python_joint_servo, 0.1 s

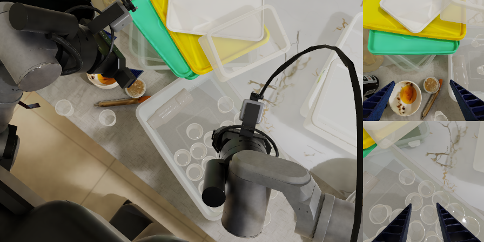R joints -94 -38 95 -120 -41 68 5, 373 18 92, 53 24 -81, 41 -91 0, 47. L joints -3 38 27 -139 52 102 87, 340 326 166, 55 -13 -82, -25 -97 -2, 103. Camera 173 41 821, 18 14 -97, 61 -80 0
right.servo_j([-1.637, -0.663, 1.655, -2.090, -0.715, 1.179, 0.096])
right.gripper.move(0.047)
left.servo_j([-0.044, 0.664, 0.470, -2.434, 0.912, 1.781, 1.513])
left.gripper.move(0.103)

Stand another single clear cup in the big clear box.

right.servo_j([-1.616, -0.809, 1.712, -2.241, -0.639, 1.097, 0.026])
right.gripper.move(0.056)
